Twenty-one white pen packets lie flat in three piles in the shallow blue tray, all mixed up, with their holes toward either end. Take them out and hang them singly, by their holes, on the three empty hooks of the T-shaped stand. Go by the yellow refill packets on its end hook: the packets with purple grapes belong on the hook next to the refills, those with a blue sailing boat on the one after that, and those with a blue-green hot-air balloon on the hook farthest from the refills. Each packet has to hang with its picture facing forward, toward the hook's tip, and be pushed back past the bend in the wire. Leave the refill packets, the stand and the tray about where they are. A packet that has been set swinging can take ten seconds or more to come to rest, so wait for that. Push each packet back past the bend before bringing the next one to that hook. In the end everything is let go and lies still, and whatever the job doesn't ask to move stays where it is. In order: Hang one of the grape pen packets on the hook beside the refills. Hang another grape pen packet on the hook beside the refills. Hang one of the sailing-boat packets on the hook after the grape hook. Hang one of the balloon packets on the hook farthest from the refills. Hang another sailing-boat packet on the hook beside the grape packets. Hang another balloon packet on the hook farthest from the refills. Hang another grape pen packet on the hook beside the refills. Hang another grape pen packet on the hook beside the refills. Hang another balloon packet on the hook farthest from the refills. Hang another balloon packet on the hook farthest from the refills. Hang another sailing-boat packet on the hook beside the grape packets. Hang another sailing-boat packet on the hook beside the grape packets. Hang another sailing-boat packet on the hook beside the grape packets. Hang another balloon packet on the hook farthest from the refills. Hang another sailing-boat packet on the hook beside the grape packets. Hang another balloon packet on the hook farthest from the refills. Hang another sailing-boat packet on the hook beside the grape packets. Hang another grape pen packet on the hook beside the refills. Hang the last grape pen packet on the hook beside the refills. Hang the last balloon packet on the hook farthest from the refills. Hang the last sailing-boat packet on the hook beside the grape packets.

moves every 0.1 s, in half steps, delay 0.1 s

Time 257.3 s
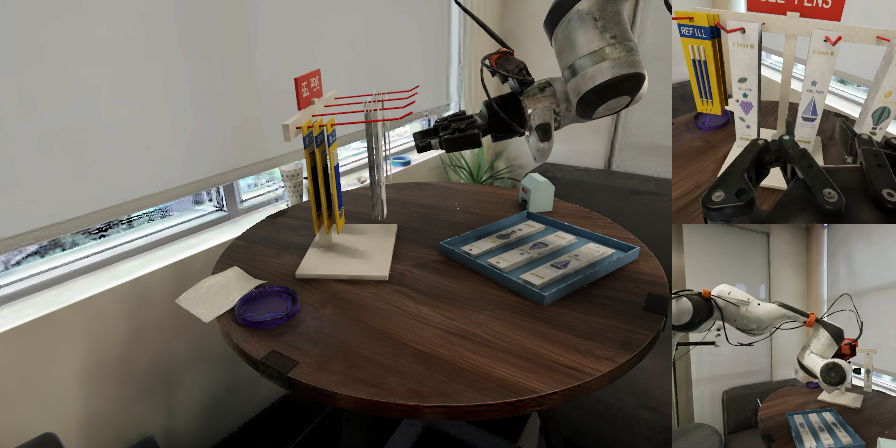C523 R531545444403525507505491599047e643483341

R585542453505488442500
R584544454507490441500
R580544457508490443500
R578544456509490444500
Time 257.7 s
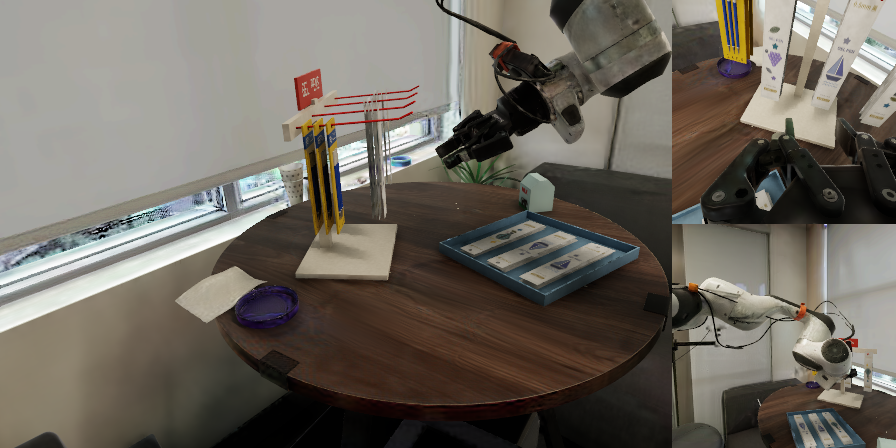C523 R542551438414551499491487599047e647480337

R576542458509490444500
R576544460512490444500
R574542462512490444500
R573542463512490444500
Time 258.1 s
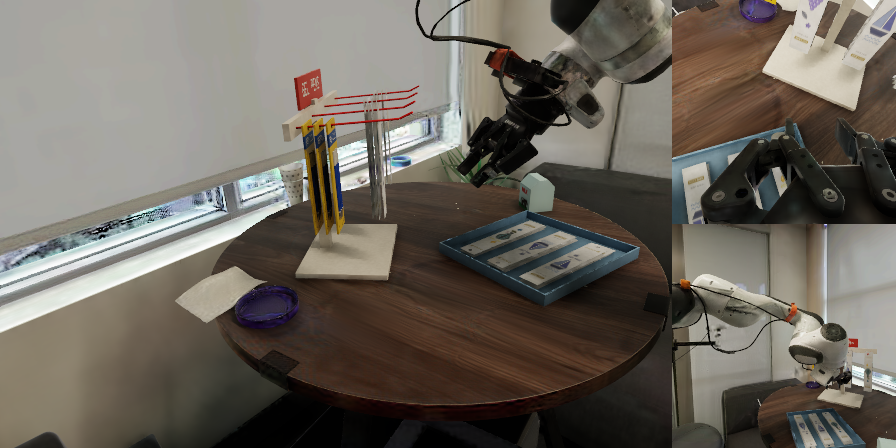C523 R552561431434575494477487596047e650478334

R570544463512488444500
R567544462512488447500
R567546462512486447500
R563546463512486447500
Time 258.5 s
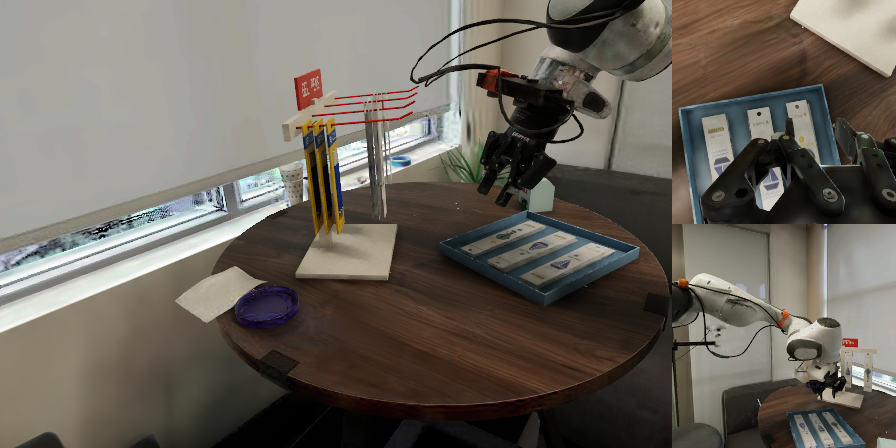C523 R560568427455589494466489594047e650478332

R560546466510486449500
R541528475509492463500
R532528482510494467500
R527528489511494469500
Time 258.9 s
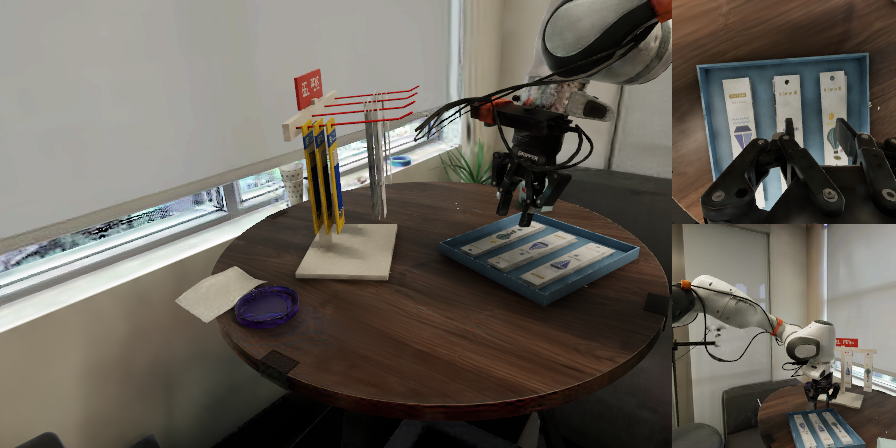C523 R568576422479598495456496590047e649478332

R527530492509494470500
R518524494507496474500
R513520497508498481500
R510514503509498485500
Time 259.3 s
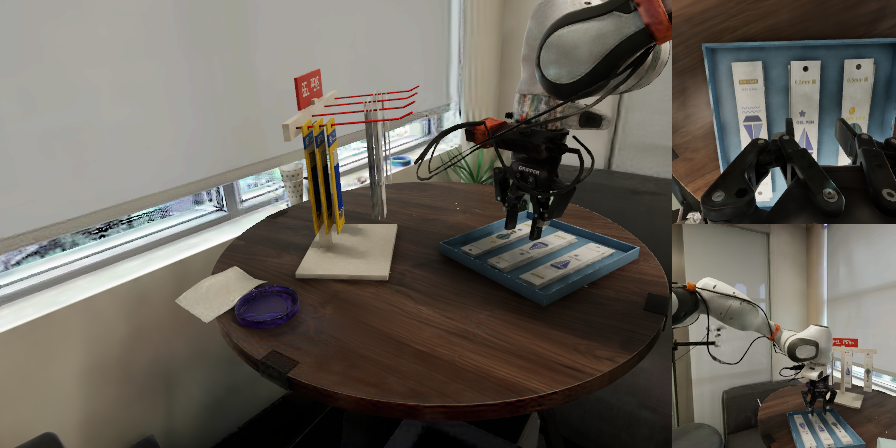C523 R571581420491599496452499588047e647478332

R508510504508500488500
R505508503507500489500
R504508502507500489500
R504508502508500491500
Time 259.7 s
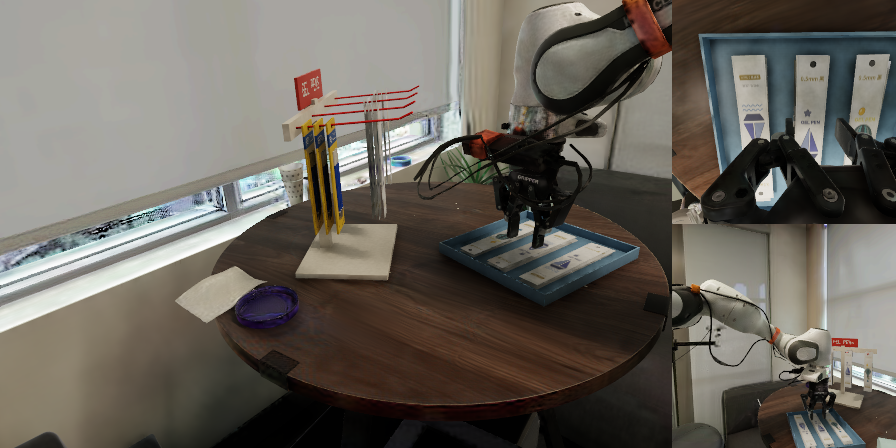C523 R572585420496600496451501587047e646479333

R502504503507500492500
R502498503506502495500
R501494504506502495500
R501490504508502497500
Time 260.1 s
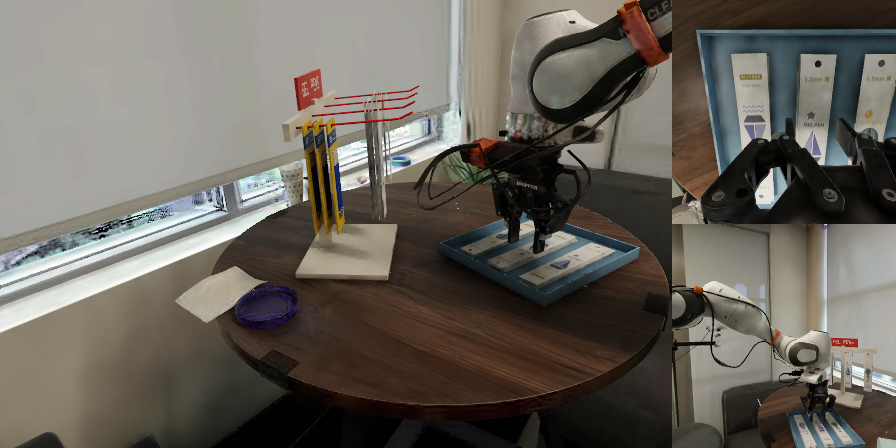C523 R572587420498600496450502587047e645479334

R501490504508502497500
R501490504508502497500
R498490504506502498500
R498490504
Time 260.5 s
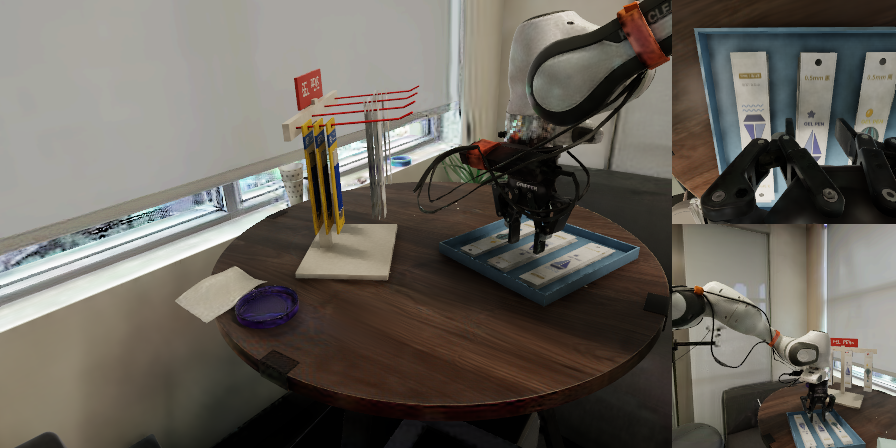C523 R573587420500600498451502587047e645479334

R499490506
R502492506
R502494506
hold
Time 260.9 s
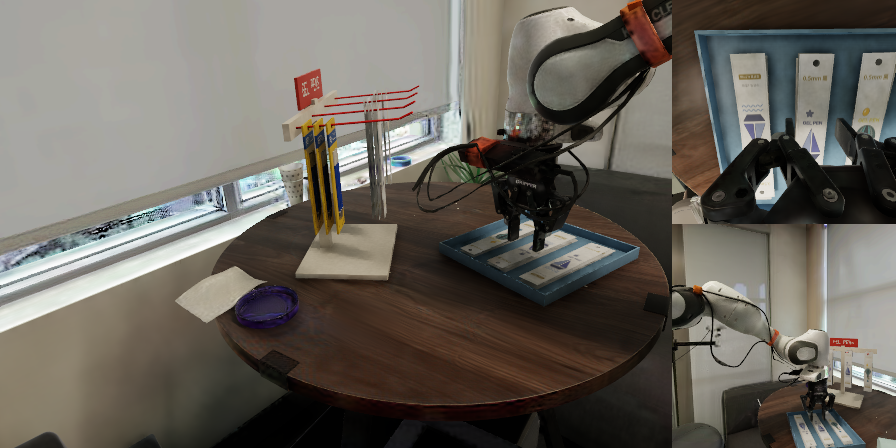C523 R572586420500600499451501587047e645479333

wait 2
R497504500
R497504500
hold
R500504500
R500504500
R500504500
R500504500
R500510500
R500516500
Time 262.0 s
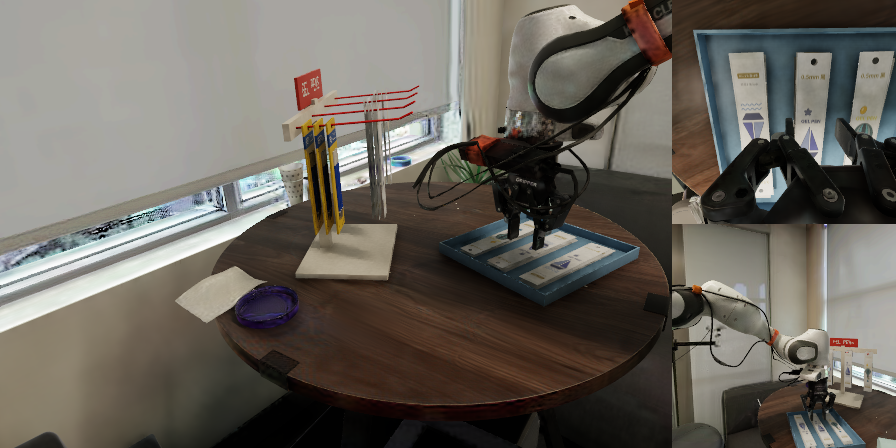C523 R572585420499600499451500587047e645479333

R499520498
R499522498
R499518498
R497512500
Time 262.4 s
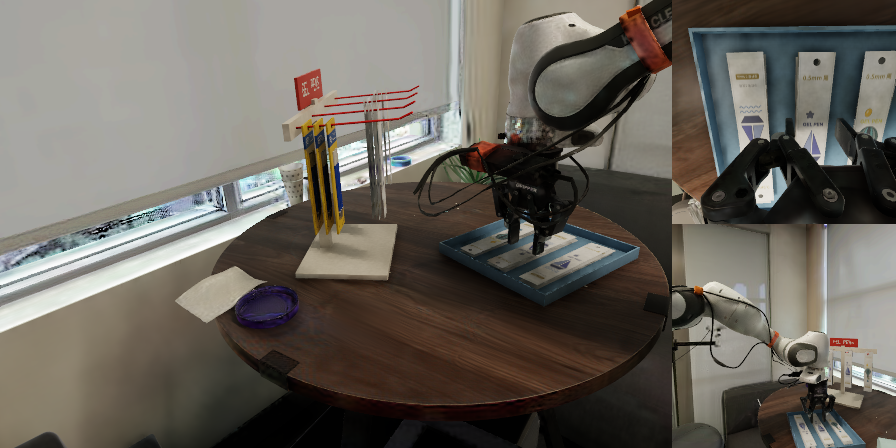C523 R573588420500600500451500587047e645479333

R497506500
R497502500
hold
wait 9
R497500500500500500460
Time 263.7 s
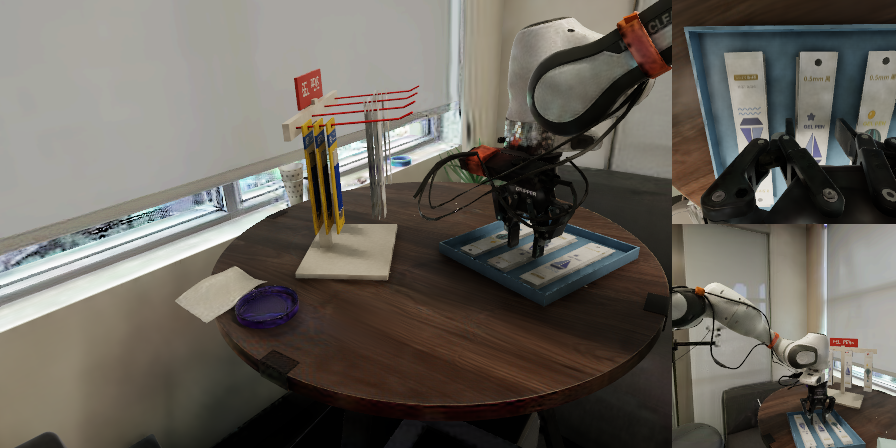C523 R573589420500600500451500587047e644480334

R497500500498500501460
R497500500498500501460
R499500498500500500465
R499500498500500500468
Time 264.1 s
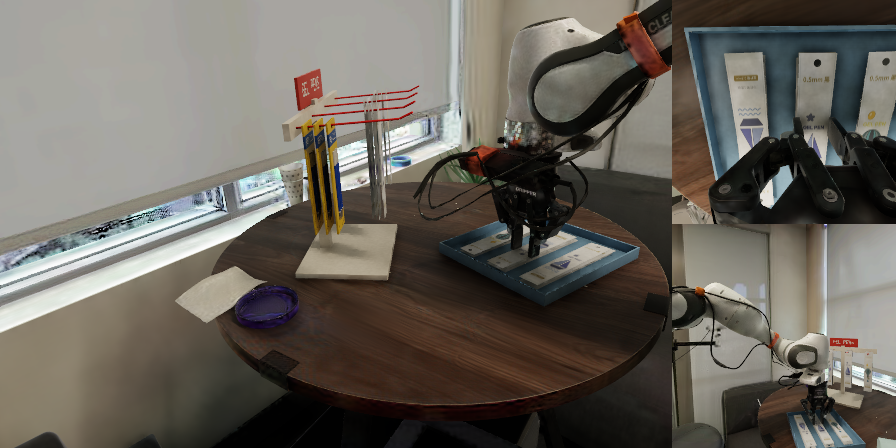C523 R572589420500600500451500587032e644480334

R499500498500500500468
R499470498500500500468
R499440498
R494414502497508515490
R496398501492516529490
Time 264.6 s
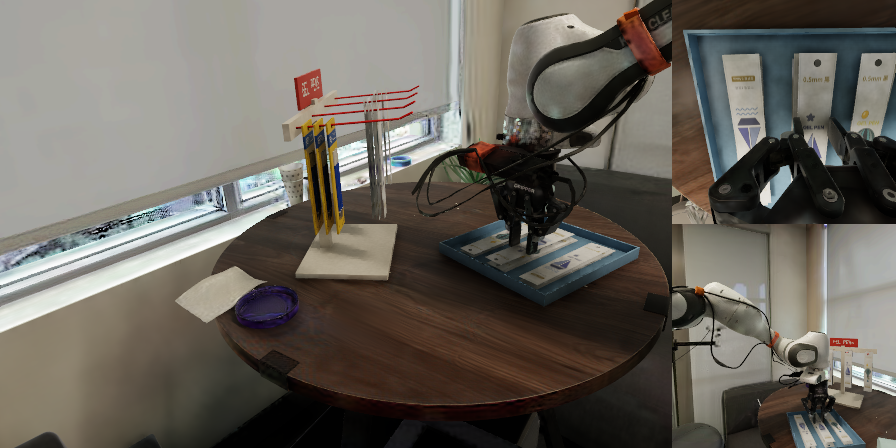C523 R571586421498600500452499587032e645479333

R498394507490520539490
R501396514488522543490
R498404520488522546490
R489412524489524547490
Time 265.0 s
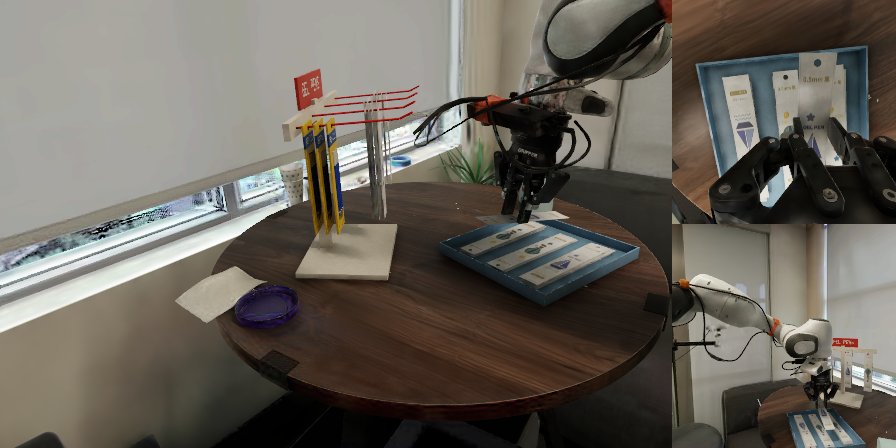C523 R568572423478597498462494592032e650477330

R480416529492524547490
R475420533492524547490
R469424535492524547490
R467424536492524547490
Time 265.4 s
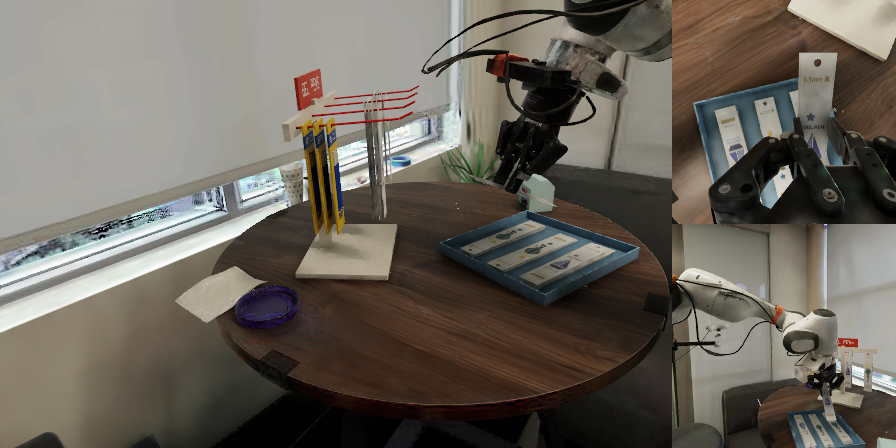C523 R564561428453588497476491597032e654476329

R463426540493524549490
R461426541493524549490
R458430541492524547490
R454432542493524546490
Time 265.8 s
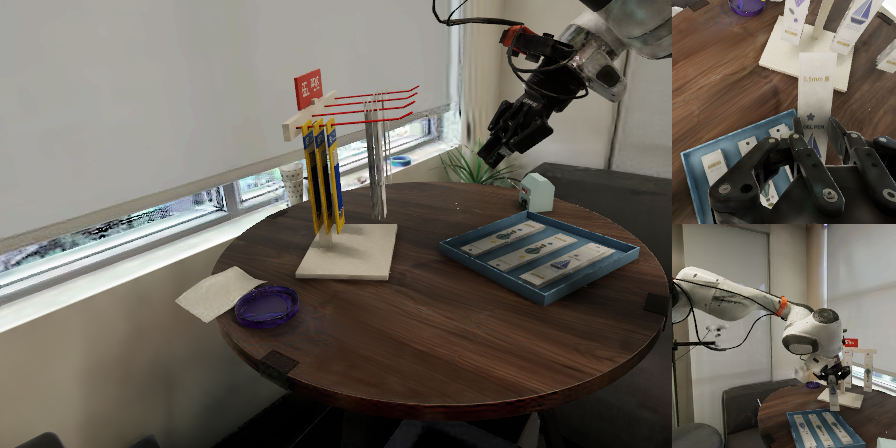C523 R557550433431573501491491599032e655476329

R447438542493524546490
R441444544493524546490
R443460537492522542490
R450474530493518533490
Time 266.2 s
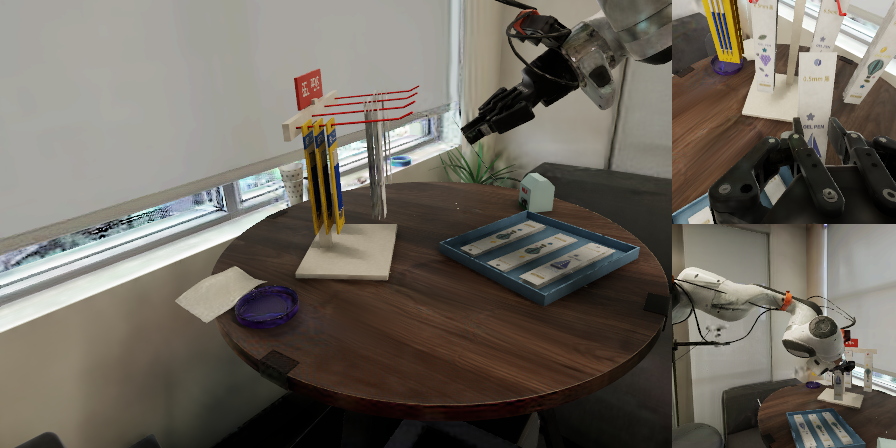C523 R550541439416553509507494600032e655476330

R456484519495514527490
R464486513498510520490
R472486510498506514490
R475486507499504511490
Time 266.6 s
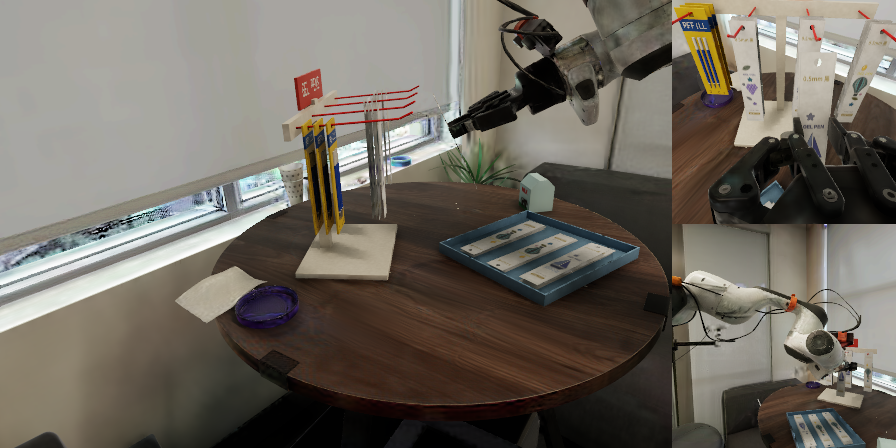C523 R545539442410540514515499599032e652477331

R473486508499504511490
R471486508500504510490
R472490507499504508490
R477492506
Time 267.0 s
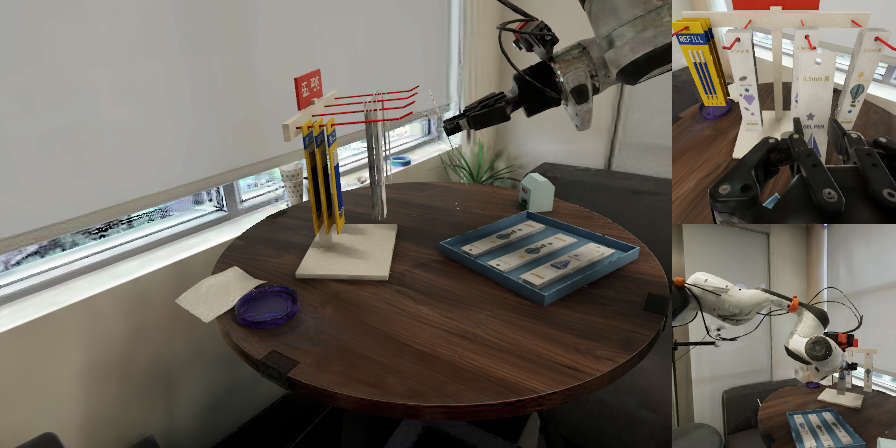C523 R543538443408535516518501598032e651477332

R482492504
R487490503
R487490503
R488490502
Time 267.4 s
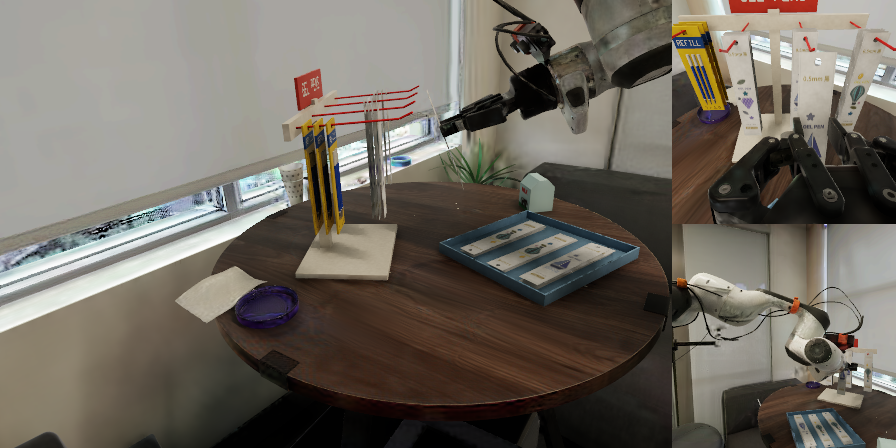C523 R542538443408534517519502598032e651478332

R488492502
R493496501
R496498501
hold
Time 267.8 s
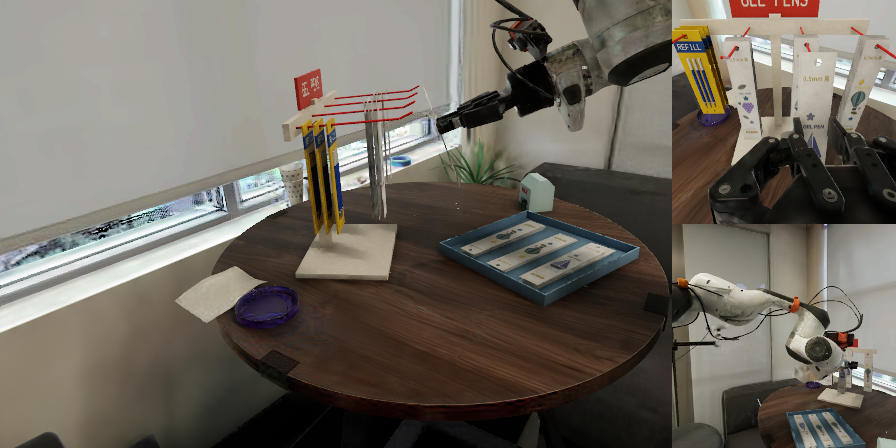C523 R540537443407534517518501598032e650478332

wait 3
R494500502
R488500502
R487500503
R490500503
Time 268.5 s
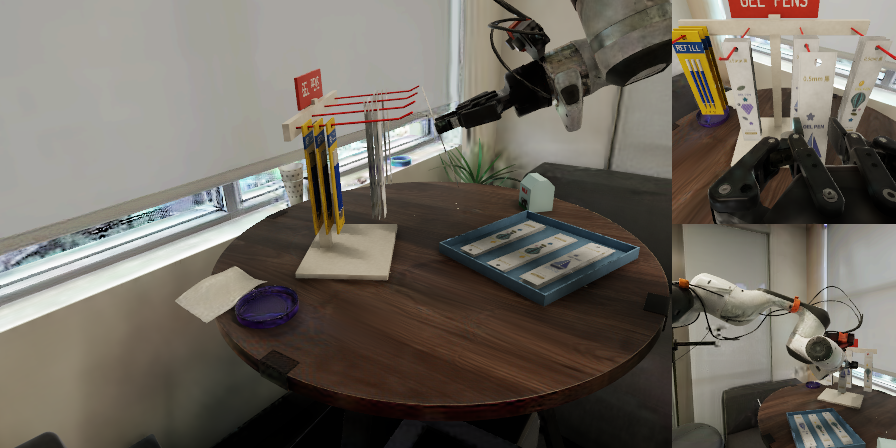C523 R539537444407534517518501598032e650478333

R494500502
hold
hold
R497500500
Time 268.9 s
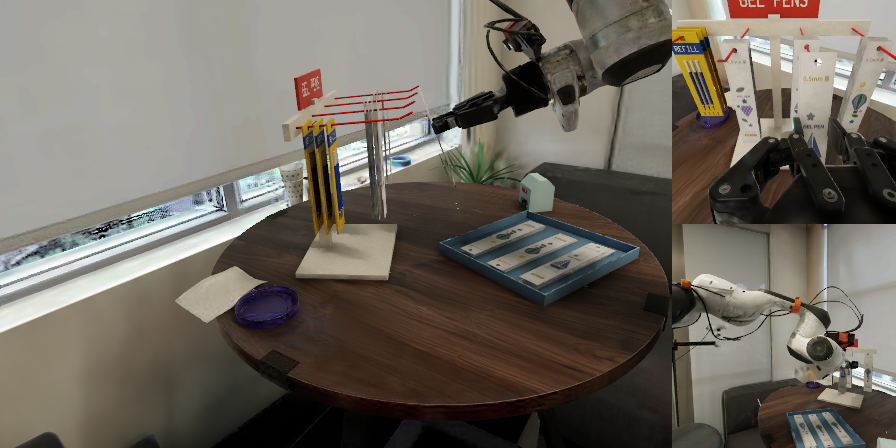C523 R538537444407534517518501598032e649478333

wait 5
R498500501
hold
hold
R496500501
R496500501
R496500501
R493502501
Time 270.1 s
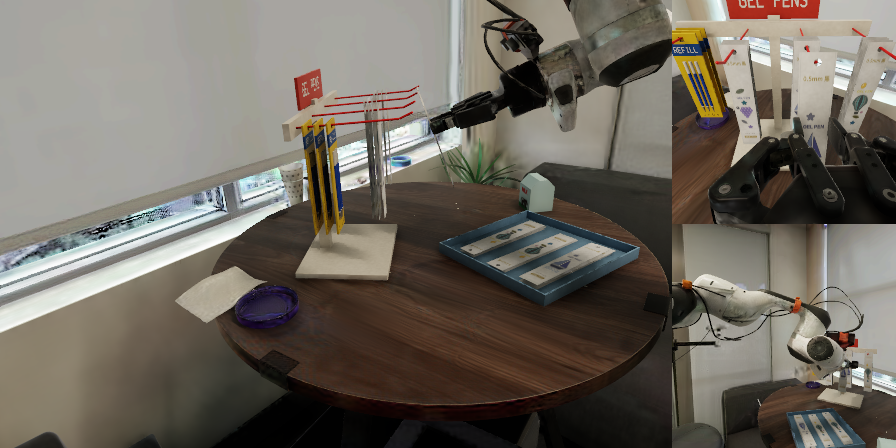C523 R538537444407534517518501598032e649478334

R493504501
R491504502
R491504502
R494502502
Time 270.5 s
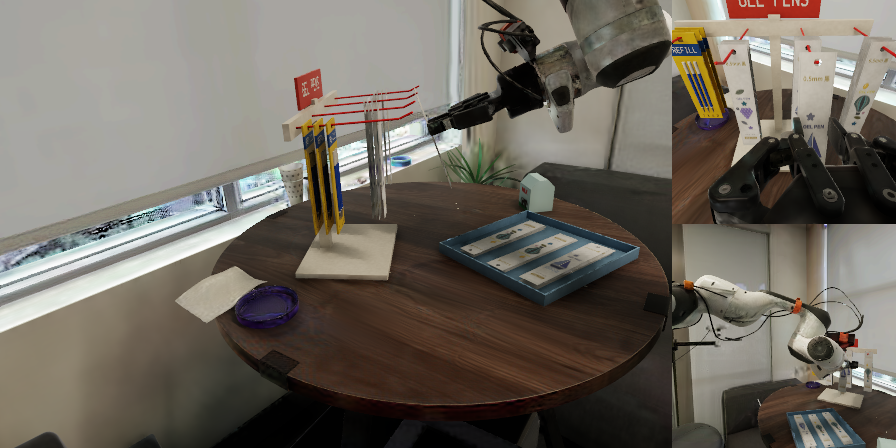C523 R536538444407534517518502598032e648479334

hold
hold
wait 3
R493504501501500502490
R486506501502500503490
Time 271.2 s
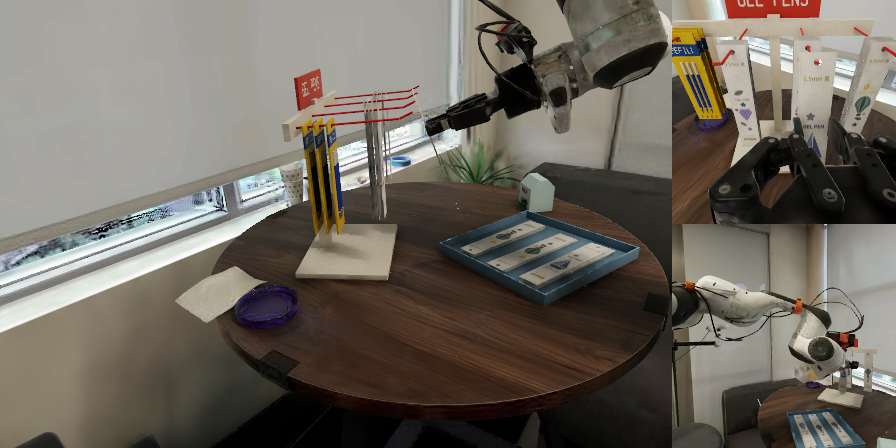C523 R536538444407534517519502598032e647479334

R475510504506500513490
R465514507509500524490
R450514511510498533490
R442512510513496538490
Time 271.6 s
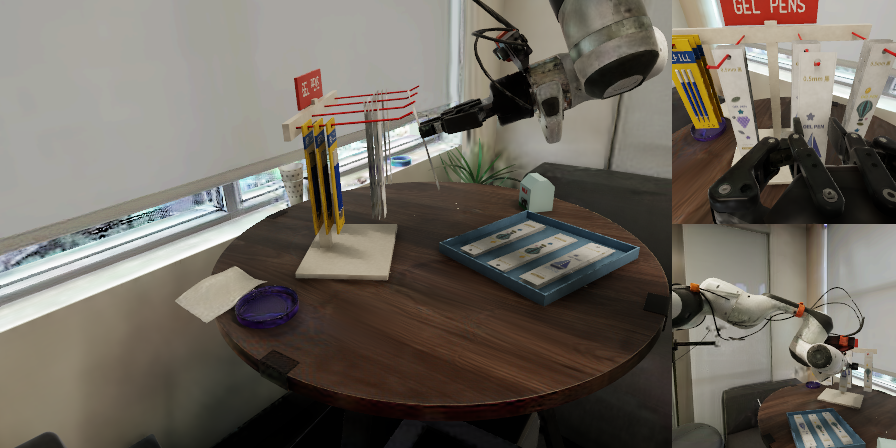C523 R532539445406526519521503598032e645480336

R455506510511494530490
R459502512511496527490
R466496512510496525490
R469496509510496525490
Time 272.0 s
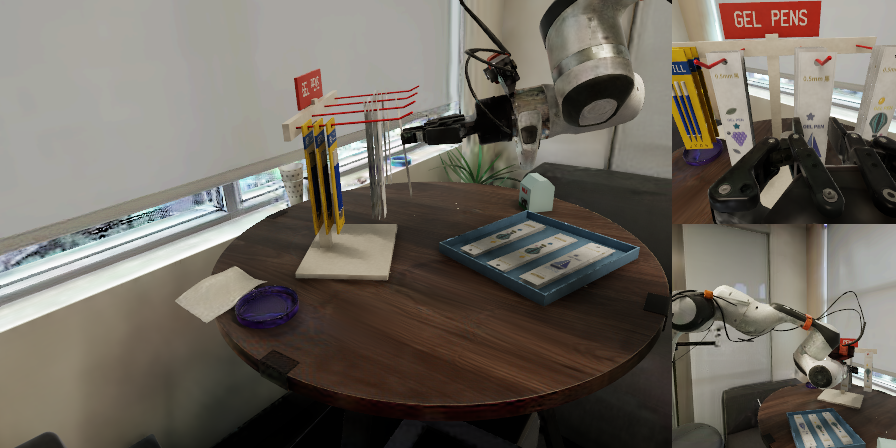C523 R524541446403511520521503598032e640483340

R473496508510496523490
R483496508508496517490
R487496506507496509490
R487496506507496505490
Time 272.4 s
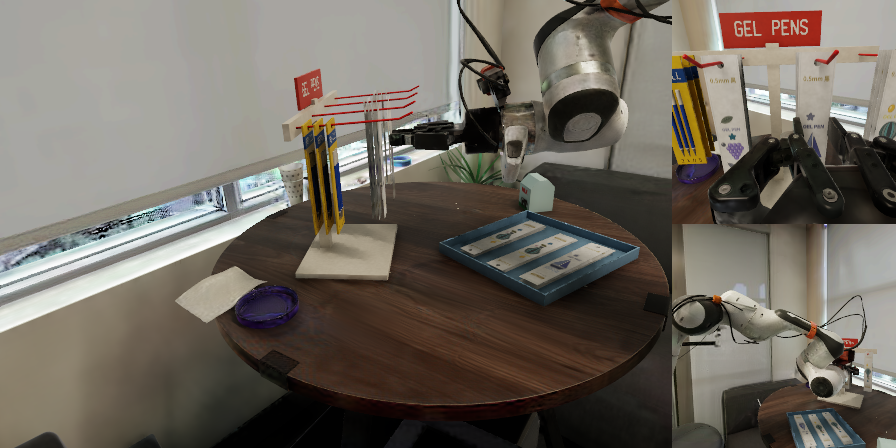C523 R520541447402502520520503598032e637485343

R485496504505496503490
R484496505505496503490
R487496506505498503490
R491496505505498503490
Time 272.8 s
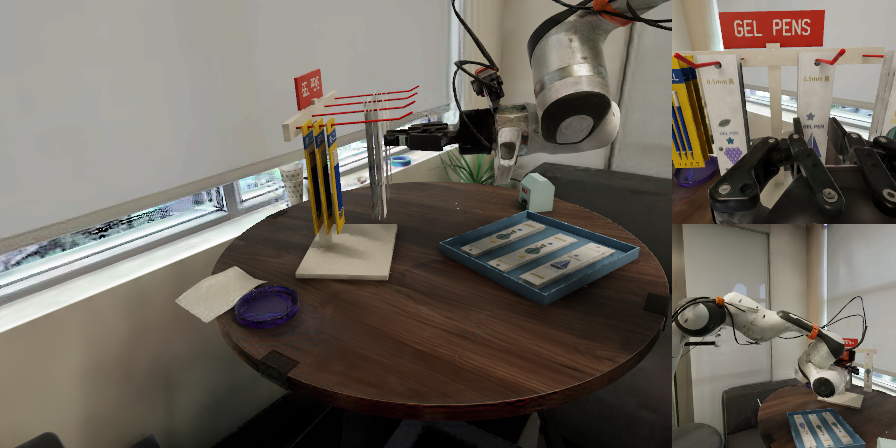C523 R517541447402501519519502598032e636486344

R497496505
R501496504
R502496503
R504496502
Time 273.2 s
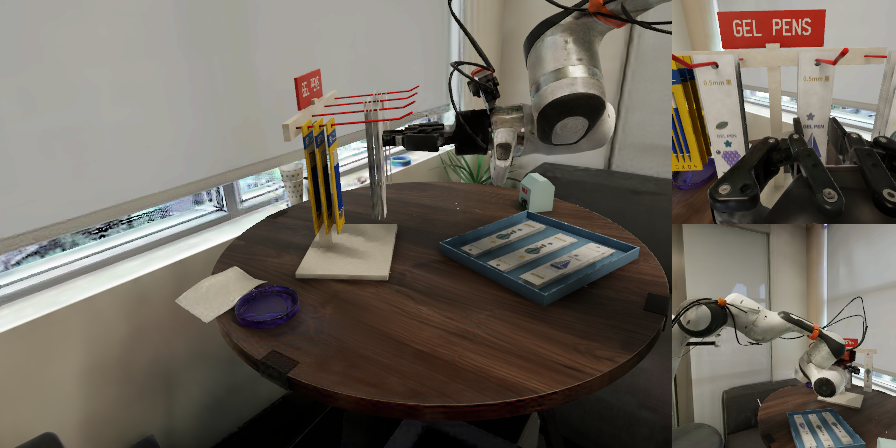C523 R516541448402501519519502598032e635487345

R504496502
R504496502
R503496500
hold
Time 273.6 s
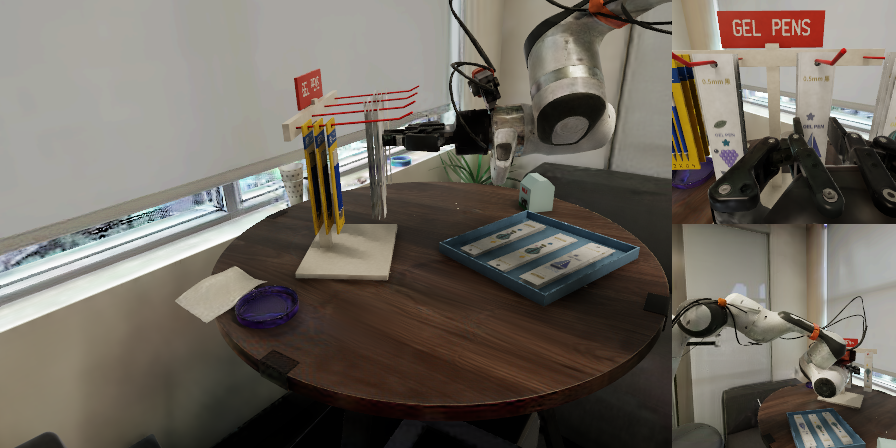C523 R517541448402501519519501598032e635487345

hold
hold
hold
hold
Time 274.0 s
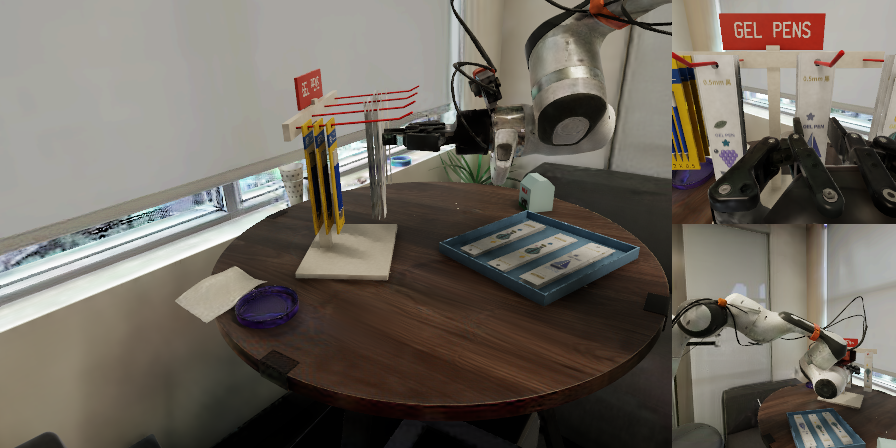C523 R517540448402500519519500598032e635487345

hold
hold
R502500499500500500515
R502500499500500500515
R531500494500500500515
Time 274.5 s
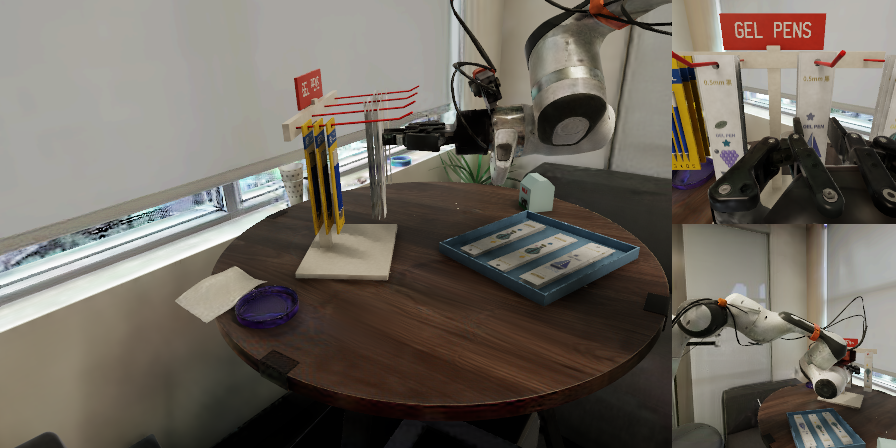C523 R517540448402499518518500598035e635487345

R560500488500500500509
R578506482502494483500
R587510472505488468500
R587514462507482454500
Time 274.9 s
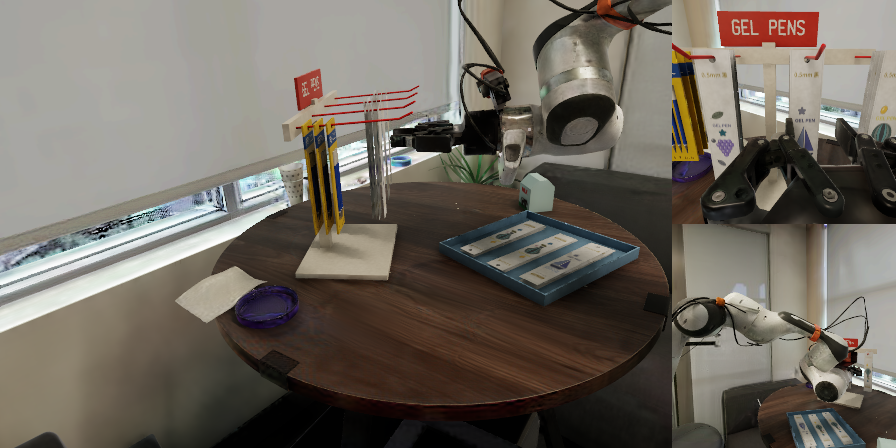C523 R522542449402502518518498598047e637486345

R583518460505482448500
R580528462504484443500
R578536466505486442500
R575542469505488442500
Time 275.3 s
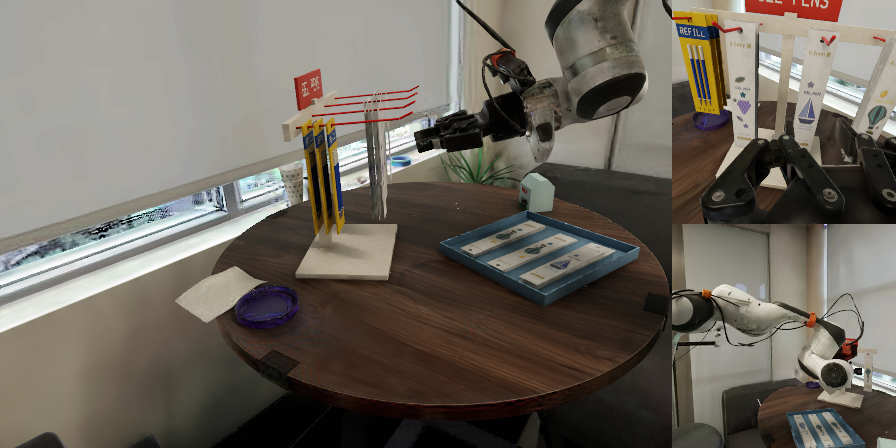C523 R532544445403524507505490599047e642483342

R574546472507488441500
R571548474507488441500
R570548475508488443500
R565546479510490441500
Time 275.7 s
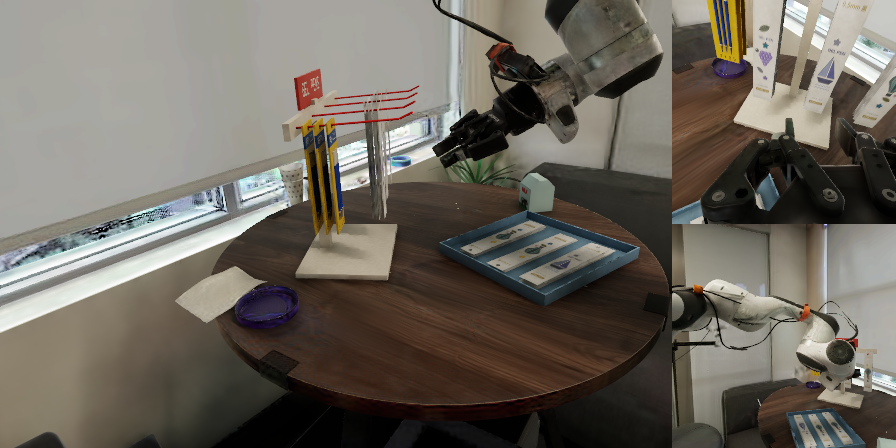C523 R541552441413550499491487599047e645481339

R562546482511490443500
R559544484511488443500
R556542487512488444500
R554542491512488444500
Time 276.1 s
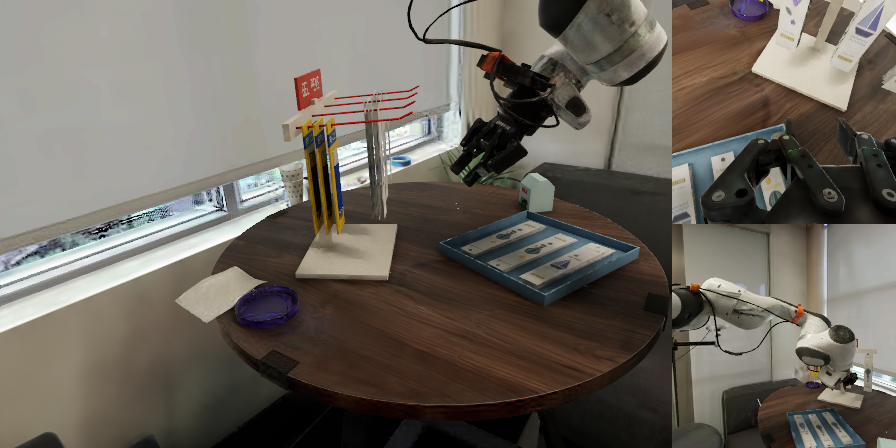C523 R549561438431572495478486597047e646481338

R551542490512488444500
R549542492512486444500
R548544496512486444500
R543548499512486444500
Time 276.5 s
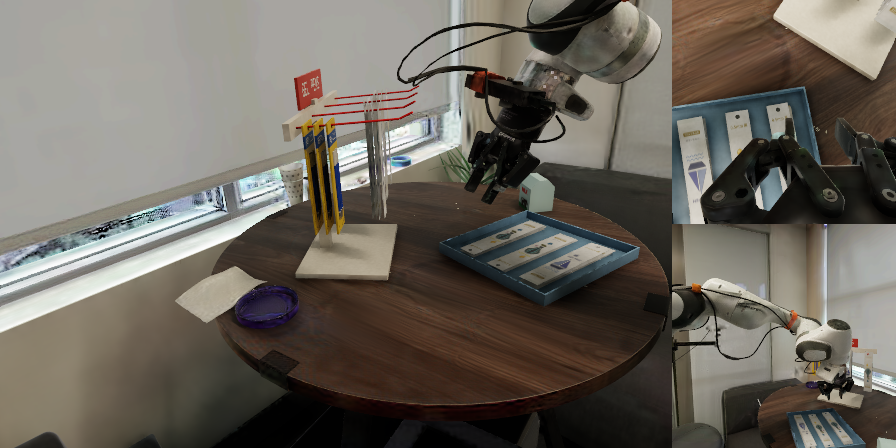C523 R556569434454588494466489593047e644481337

R539550505512486444500
R526534510509492460500
R518530514510494464500
R518524516511494466500
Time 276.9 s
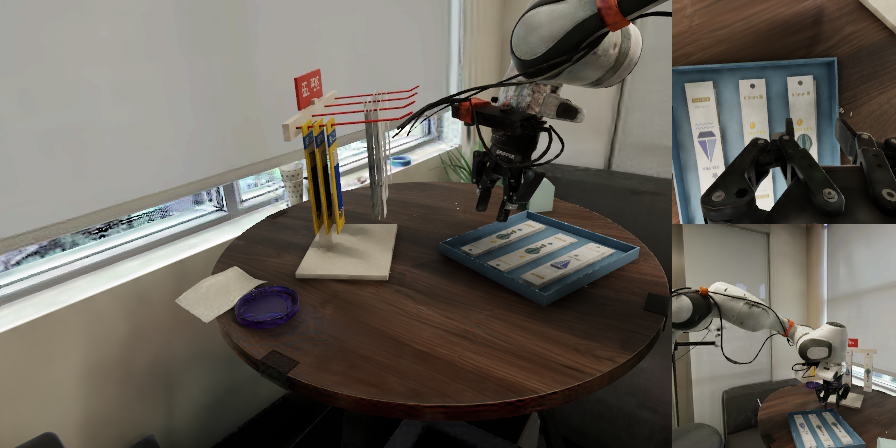C523 R561578432476597494456494589047e641482338

R520520515511494466500
R514514514510496471500
R510510515510498477500
R508506517508498481500
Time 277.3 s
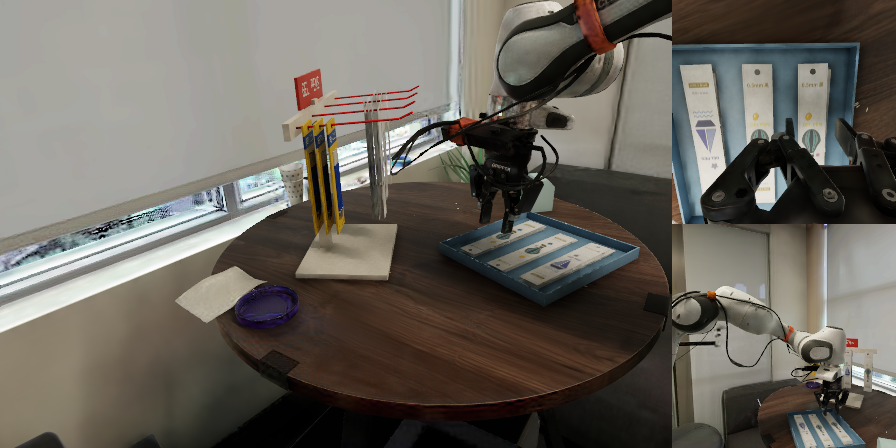C523 R563583432489599495451499587047e637484340

R508504517508500484500
R505504516509500485500
R505504516509500485500
R504500515508500488500
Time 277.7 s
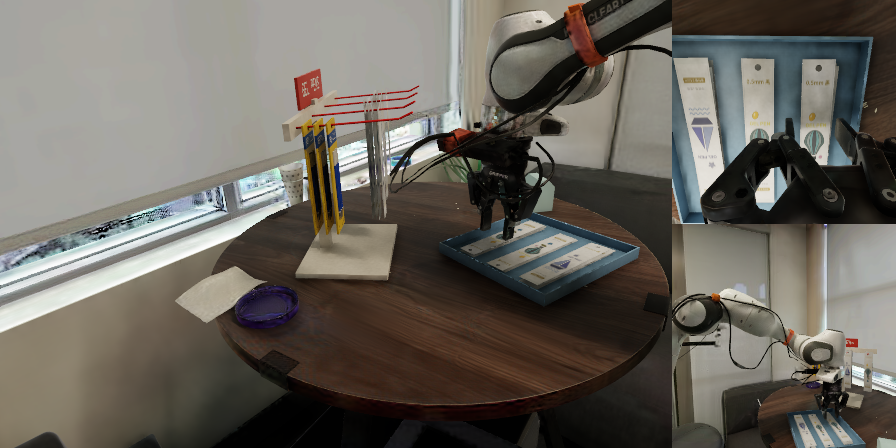C523 R564586432495600496449501586047e635485341

R504494515508502491500
R502488516508502491500
R502484516508502494500
R502484516508502494500
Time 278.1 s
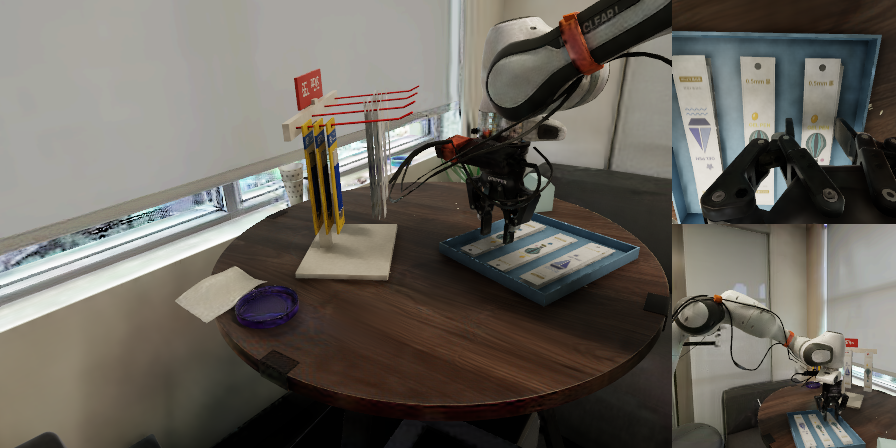C523 R564588432497600496449502586047e634486341

R504484515508502494500
R502488512506502495500
R499492506
R500496503
